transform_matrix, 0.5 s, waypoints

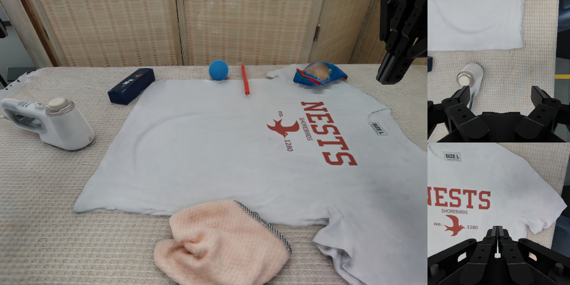R 378 -242 216, 0 0 -100, -100 -2 0, 2. L 392 289 255, 3 -2 -100, -99 11 -3, 85. Camera 102 -15 346, 74 1 -67, -1 -100 -3
right matrix: 0.020 -1.000 0.003 0.378 -1.000 -0.020 0.001 -0.242 -0.001 -0.003 -1.000 0.216; gripper: 0.002
left matrix: -0.106 -0.994 0.028 0.392 -0.994 0.105 -0.025 0.289 0.022 -0.030 -0.999 0.255; gripper: 0.085

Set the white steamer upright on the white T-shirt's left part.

right matrix: 0.009 -0.999 -0.035 0.469 -1.000 -0.010 0.010 -0.220 -0.010 0.035 -0.999 0.092; gripper: 0.000
left matrix: -0.250 -0.968 0.000 0.494 -0.968 0.250 -0.003 0.362 0.003 -0.001 -1.000 0.160
